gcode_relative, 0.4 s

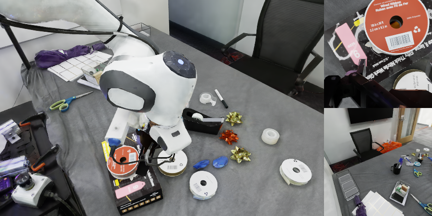R 404 -377 103, -21 23 -95, 71 71 2, 88. Camera 264 -724 629, 40 63 -67, 82 -57 -6

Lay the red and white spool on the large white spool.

G91 G1 X-1.8 Y7.6 Z-19.8 A0.8 B-1.2 C3.6 S88.2
